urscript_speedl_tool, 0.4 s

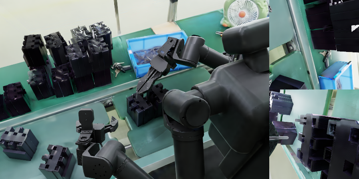R 21 839 668, -63 54 -56, 67 2 -74, 5. L -153 871 549, 1 57 82, 100 -2 1, 108. Camera 1031, 0 78 63, 100 0 0

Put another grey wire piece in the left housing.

speedl(in_tool([0.049, -0.001, 0.032, 0.00, 0.00, 0.01]), a=5) # right
rq_move(255) # right
speedl(in_tool([0.000, 0.000, 0.000, 0.00, 0.00, 0.00]), a=5) # left
rq_move(0) # left
